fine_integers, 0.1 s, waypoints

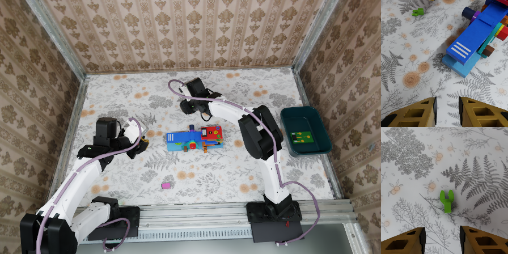R 470 9 81, 53 37 -76, 56 -83 -2, 32. L 261 179 150, 50 -56 -67, -74 -67 0, 21. Camera -138 -9 939, 49 1 -87, -3 -100 -2
46997,855,8108,-26428,-7908,-9657,3243,26073,17931,14971,23730,-10544,10577,2072

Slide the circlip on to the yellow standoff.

47713,729,4988,-26251,-8418,-9669,3199,26064,17908,14950,23661,-10663,10541,1994
